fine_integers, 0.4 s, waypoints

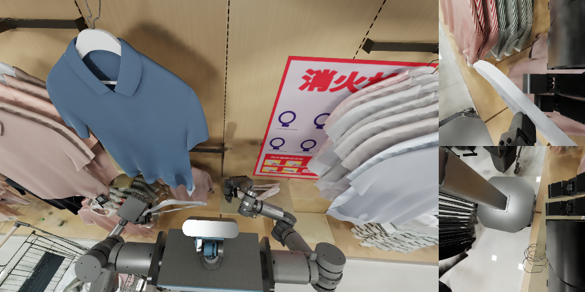R 393 -93 315, -65 6 -76, -60 57 56, 71, tips -106 -36 152, -143 -111 151, -120 -131 152, -51 -80 42, -35 -101 41. L 306 437 257, 14 -5 -99, 94 33 12, 8, tips -113 66 133, -111 90 132, -74 88 118, -47 84 39, -29 104 39. Camera -119 -30 1387, 66 3 -75, 5 -100 0
39319,-9330,31503,11239,-22285,-4964,7132,-10569,-3640,15219,-14291,-11143,15104,-12005,-13108,15155,-5149,-8015,4217,-3485,-10127,4096,30553,43674,25716,17418,24402,676,776,-11284,6635,13265,-11093,8976,13239,-7402,8799,11767,-4701,8375,3918,-2911,10395,3937

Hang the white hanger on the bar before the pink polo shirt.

39319,-9330,31503,11101,-22332,-4941,6972,-10569,-3644,15217,-14297,-11149,15104,-12010,-13113,15155,-5164,-8024,4180,-3497,-10135,4064,32575,43272,25716,17370,24371,541,537,-11309,6593,13306,-11090,8984,13309,-7463,8875,11807,-4712,8383,3888,-2906,10391,3946
